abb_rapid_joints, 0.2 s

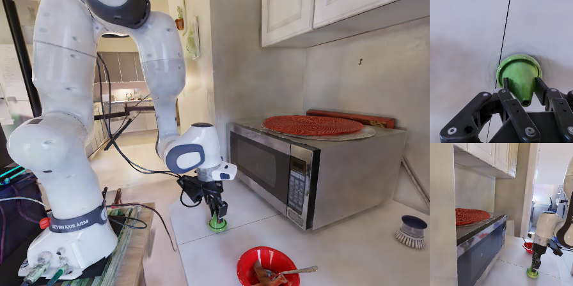R joints 10 15 2 -160 -6 182 -2, 380 97 41, 10 4 -99, -37 93 0, 39. Camera 301 -510 491, 13 95 -27, 99 -15 -4
MoveAbsJ [9.6,15.3,2.3,-160.2,-6.3,182.1,-2.4], vmax, fine, tool0;
g_MoveTo 39.2;

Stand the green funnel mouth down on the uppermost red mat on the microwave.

MoveAbsJ [4.8,9.3,7.6,-161.1,-4.6,176.5,-3.7], vmax, fine, tool0;
g_MoveTo 0.0;
